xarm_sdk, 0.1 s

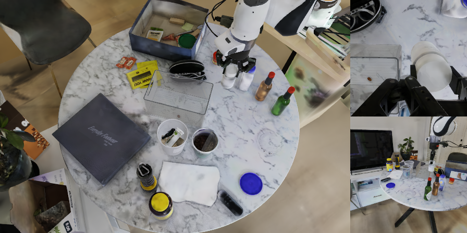R 579 -1 218, 1 -2 -100, -51 86 -2, 47. Camera 1135 309 1049, -30 -34 -89, -74 67 0
arm.set_servo_cartesian([578.7, -1.3, 218.5, -178.9, 0.0, -149.1])
arm.set_gripper_position(452)

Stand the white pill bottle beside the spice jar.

arm.set_servo_cartesian([484.6, -46.5, 241.6, -180.0, 0.0, -132.5])
arm.set_gripper_position(59)
